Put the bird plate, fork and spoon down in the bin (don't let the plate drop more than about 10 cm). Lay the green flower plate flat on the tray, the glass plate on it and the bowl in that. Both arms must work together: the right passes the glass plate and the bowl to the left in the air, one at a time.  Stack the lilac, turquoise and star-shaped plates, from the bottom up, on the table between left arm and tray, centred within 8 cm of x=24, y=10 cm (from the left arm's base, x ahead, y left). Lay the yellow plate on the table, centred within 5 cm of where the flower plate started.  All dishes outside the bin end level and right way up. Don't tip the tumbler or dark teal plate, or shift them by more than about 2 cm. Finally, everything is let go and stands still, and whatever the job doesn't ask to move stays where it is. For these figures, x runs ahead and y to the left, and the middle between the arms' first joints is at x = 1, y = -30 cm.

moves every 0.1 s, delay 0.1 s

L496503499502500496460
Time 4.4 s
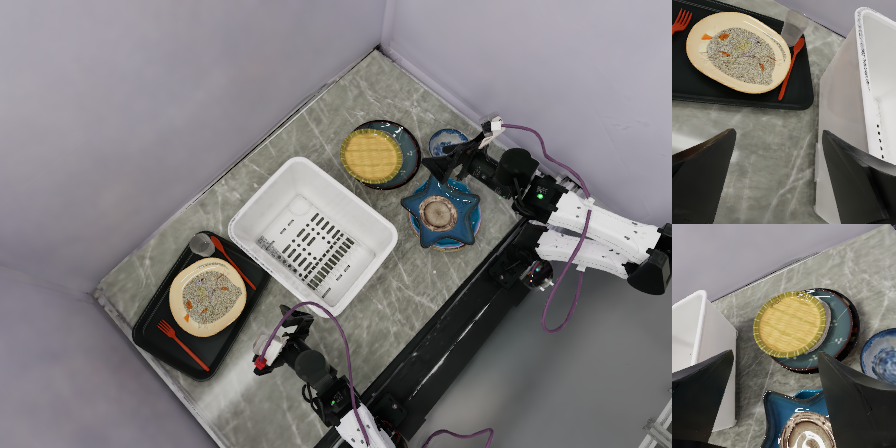C572 R560723366430518569569541559086 L463743264425527561551466579086

L493505499504500493460
L486510497507500486460
L481511497510500482481
L477511499514500476485
L475507503517500473495
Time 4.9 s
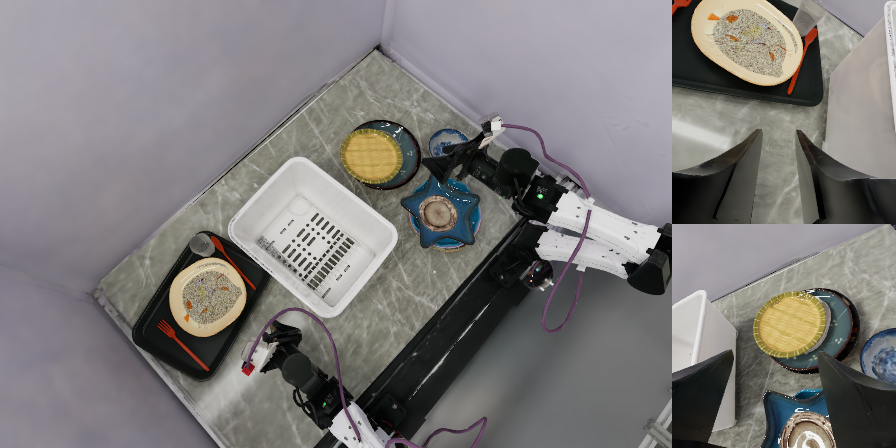C572 R560723366430518569569541559086 L459749261428536559544457579032

L474505505518500471500
L474506506518500470500
L475508505517499469500
L475510504517497469500
L475510502515495468500
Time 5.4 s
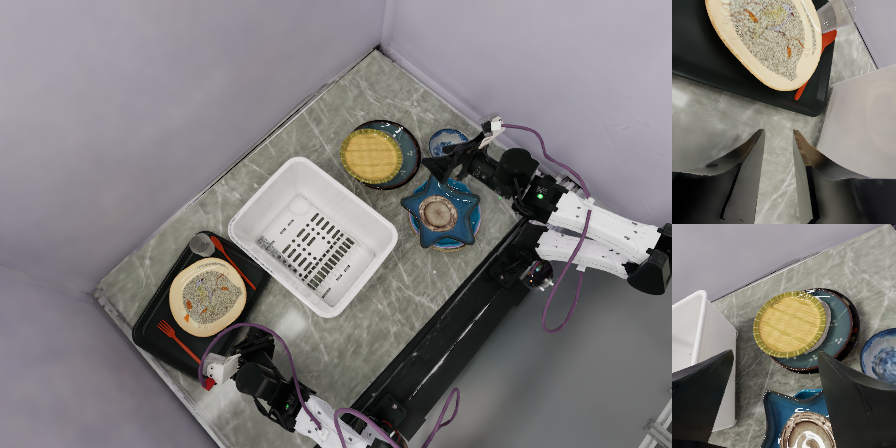C572 R560723366430518569569541559086 L447756259439550562518434573029

L474511501514494468500
L475510500511493469500
L476510499510492470500
L481510498508492473500
L484509498506493476500
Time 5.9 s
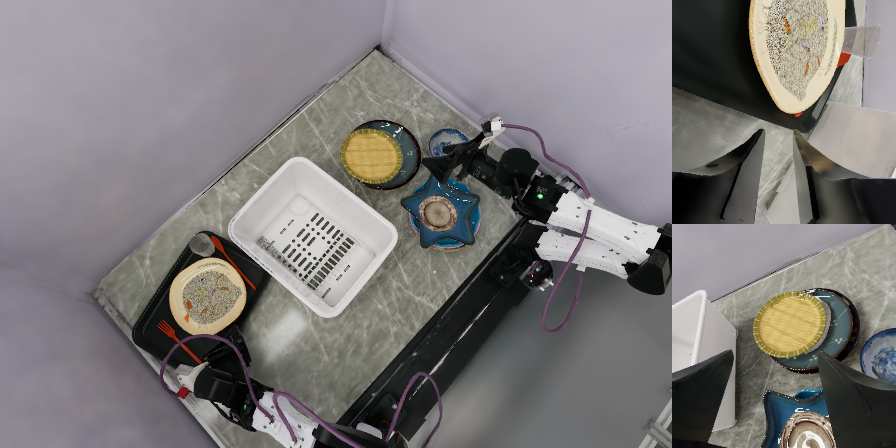C572 R560723366430518569569541559086 L436763259454563562485425564029

L489506498505494480500
L491503498504495484500
L495499498504496489500
L497497499503498493500
L498495499503499496500
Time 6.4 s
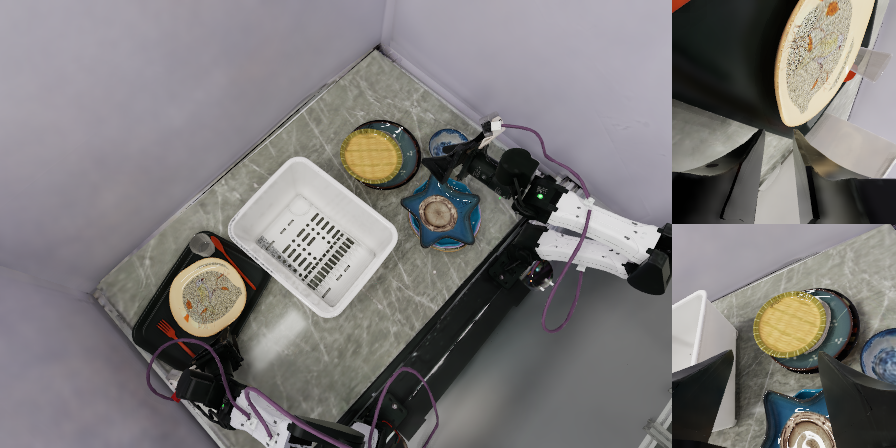C572 R560723366430518569569541559086 L432767258462570561466428561029

L497494500503499498500
L495493500503499499500
L495493500503499499500
L495494500
L497496500
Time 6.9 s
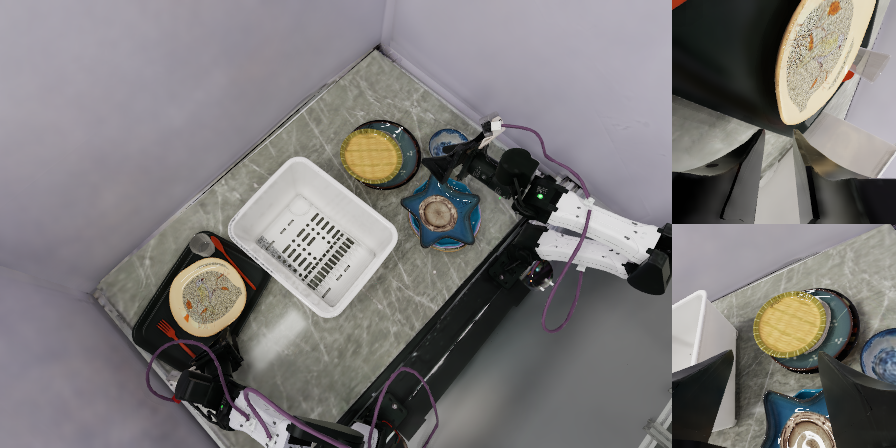C572 R560723366430518569569541559086 L432766258463569562464428559029

hold
hold
hold
hold
hold
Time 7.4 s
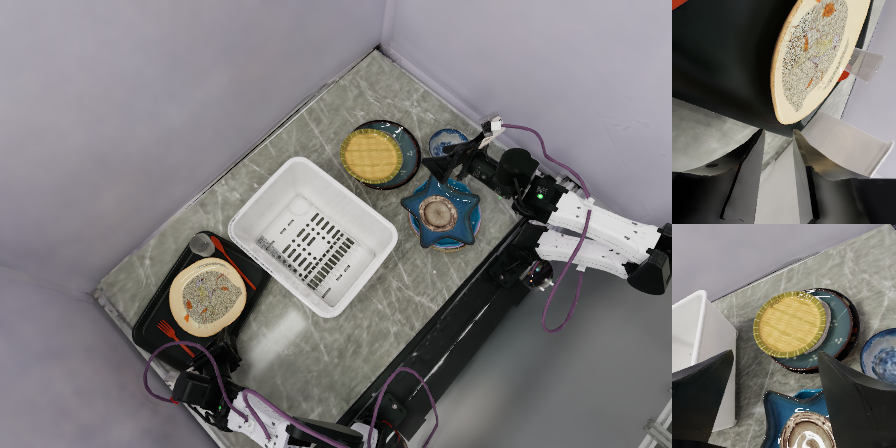C572 R560723366430518569569541559086 L431765258464569563463427558029

hold
L497505504
L493510509
L491513513499500500500
L489513516
L488508517499500504500
L486506516499499505500
L486506515499499505500
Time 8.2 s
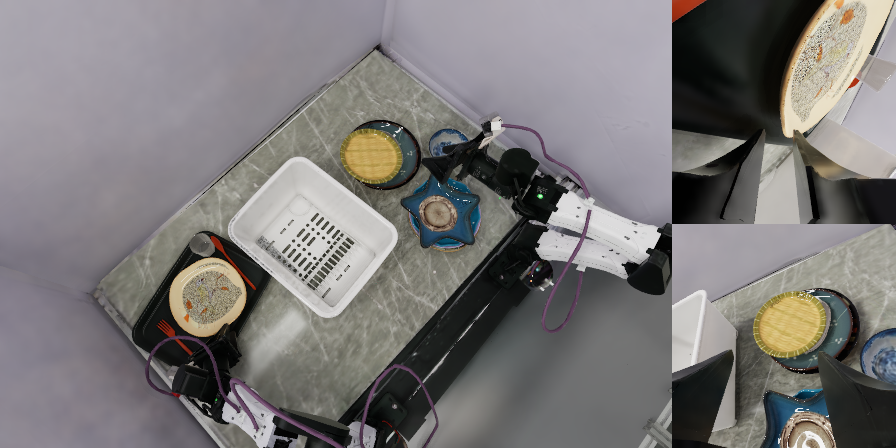C572 R560723366430518569569541559086 L430771261467571563461429559029

L486506513499499505500
L487506511499499505500
L489505511499499505500
L490501509499499505500
L491498506499499505500
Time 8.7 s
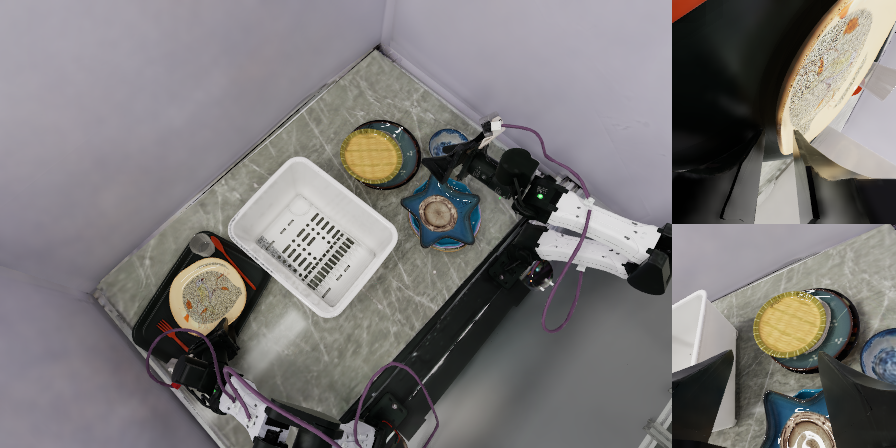C572 R560723366430518569569541559086 L428775265467571562461430559029

L492496505499499504500
L493497504499499504500
L494497504499499504500
L496499503499499504500
L496499503499499503500
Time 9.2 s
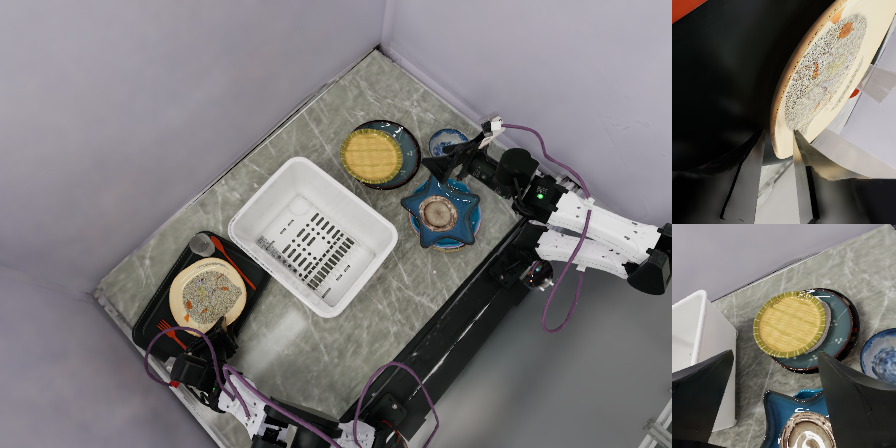C572 R560723366430518569569541559086 L427775266466570562462429559029

L497499502
hold
hold
hold
hold
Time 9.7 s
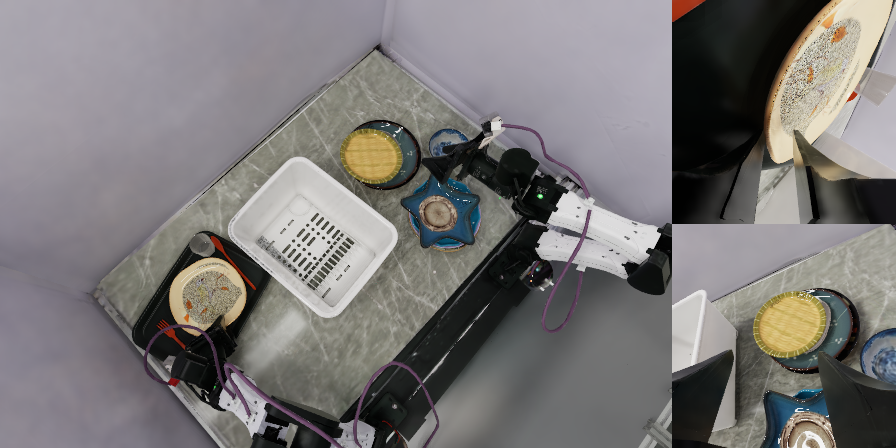C572 R560723366430518569569541559086 L426774266463570561463429560029

hold
L501500500500501500472
L501500500500501500472
L501500500500501500482
L502501500
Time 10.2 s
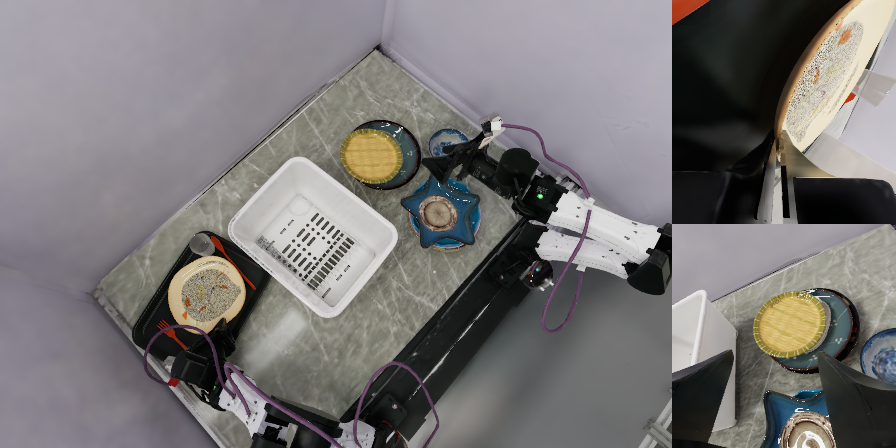C572 R560723366430518569569541559086 L425774266463570561462429559005

L502501500
L502500500
L502500500
L502500500
L502501500
L502500500
L502500500
L502500500
L502501500
hold
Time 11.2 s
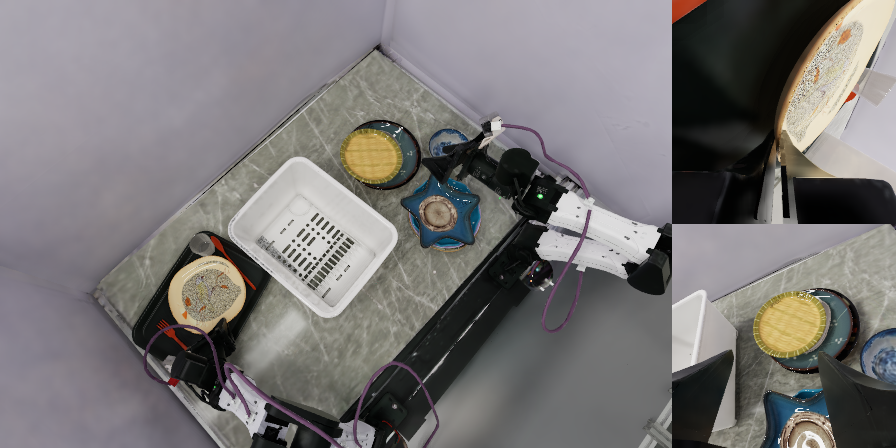C572 R560723366430518569569541559086 L425774267463570561463428559005

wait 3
L501492499
L501484499
L503472496502498500497
L504461492504497501497
L508439484506495503497
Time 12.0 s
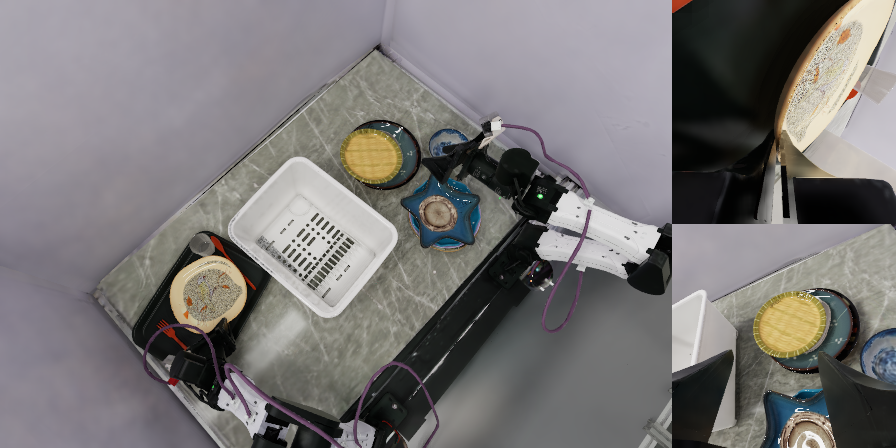C572 R560723366430518569569541559086 L427773266465571561462430560005

L509420477508493506497
L507399477510493508497
L504384483511494511497
L508381494511496511497
L513382503509498509497
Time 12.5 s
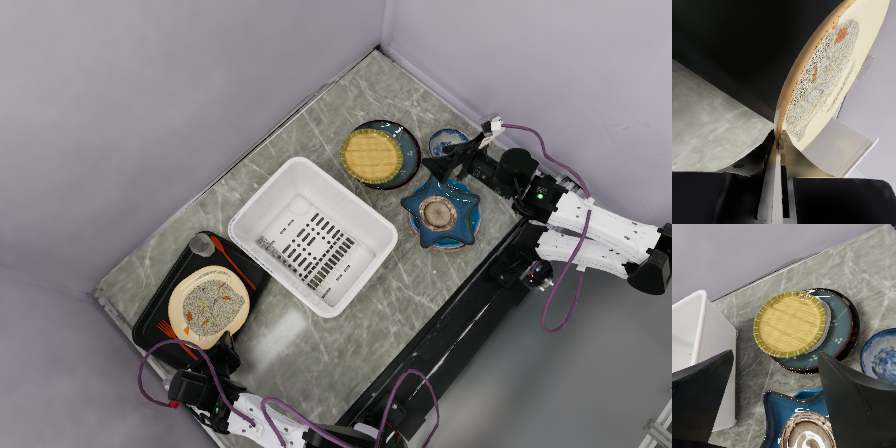C572 R560723366430518569569541559086 L433753257464573558457431559005

L521387516507500506497
L529393526504502504497
L538403537501503502497
L546412543499503500497
L551422544497502499497
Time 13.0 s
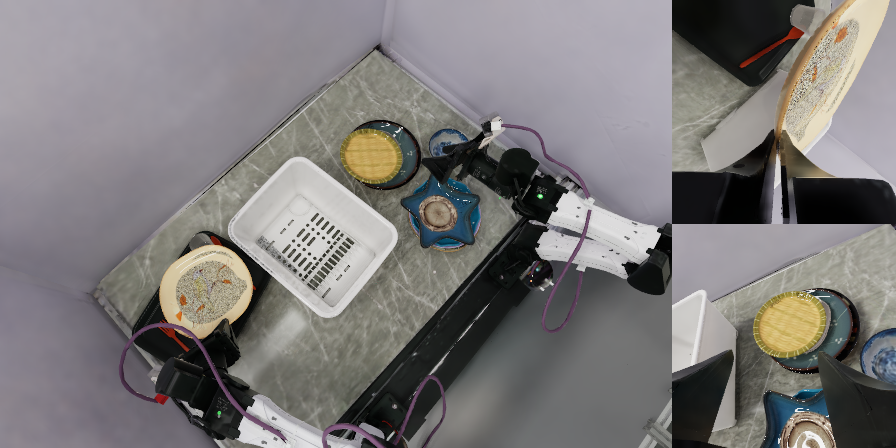C572 R560723366430518569569541559086 L442721264466573559463432563005

L551430543495500499497
L551446543493500498497
L552460542491500496497
L555478538489499495497
L559487534489499496497
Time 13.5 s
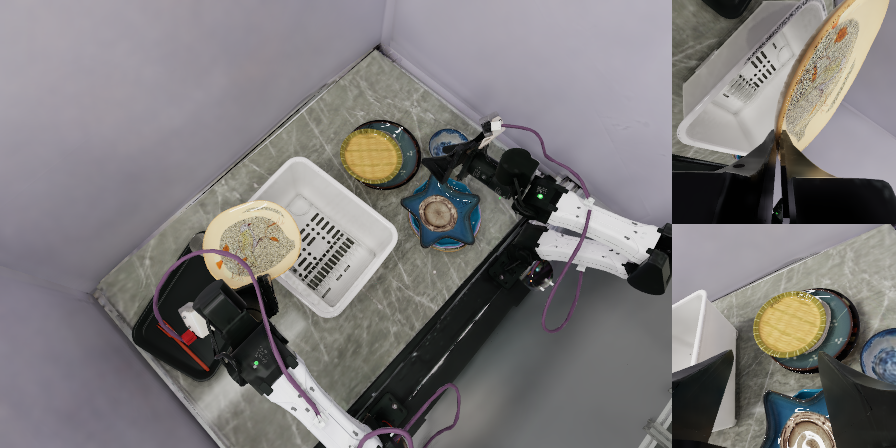C572 R560723366430518569569541559086 L467700284477581554473442577005

L558507529488498496497
L555520525488498496497
L536540521487495495497
L517555521485492495497
L498568521485488495497
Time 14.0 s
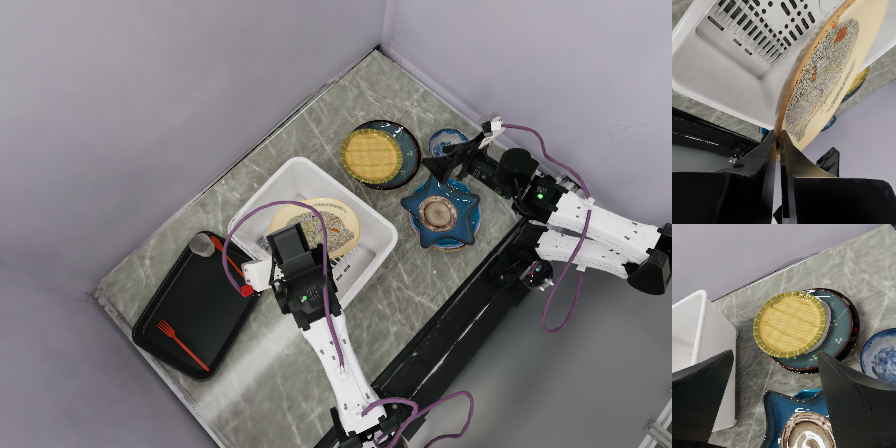C572 R560723366430518569569541559086 L494709294492594534480465591005

L487572524485486496497
L485562524492487499497
L487548525498488501497
L489533521505490504497
L490525519508492505497
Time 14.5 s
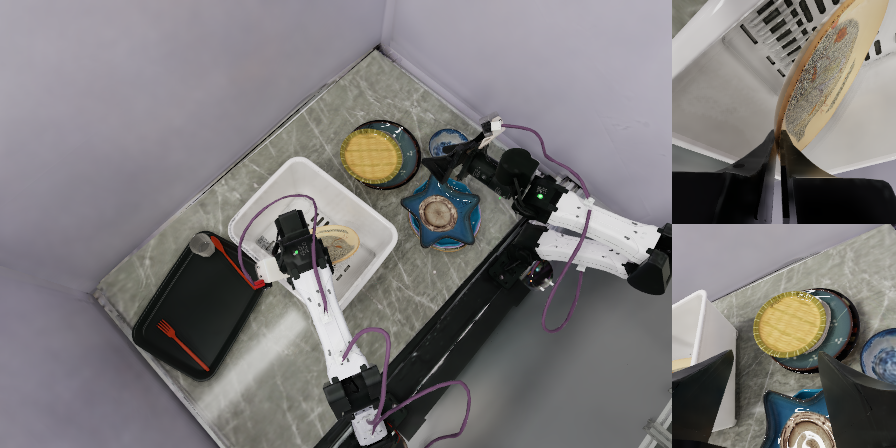C572 R560723366430518569569541559086 L494737297500600508472492596005

L490520517509493505497
L490513515509493506497
L490500516510494506497
L491495510508494506497
L493492506506494505497
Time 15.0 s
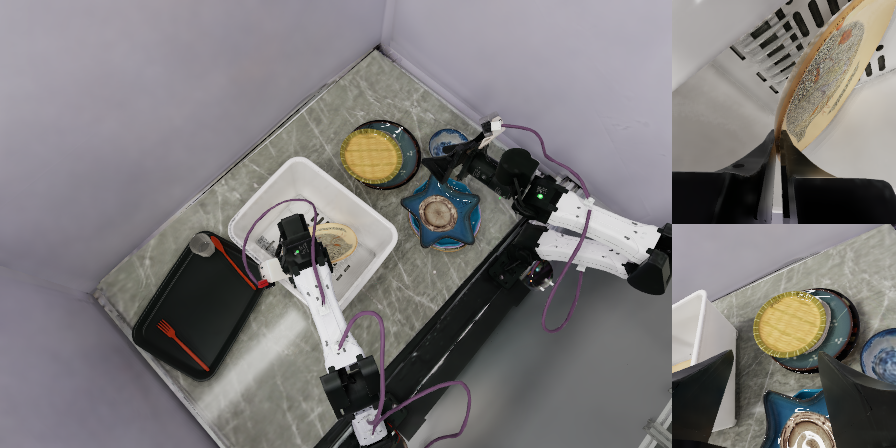C572 R560723366430518569569541559086 L493748300499599511471489595005

L494491503505494504497
L495490502504494504497
L494490502504494504497
L495490502504494504497
L495490502503495504497
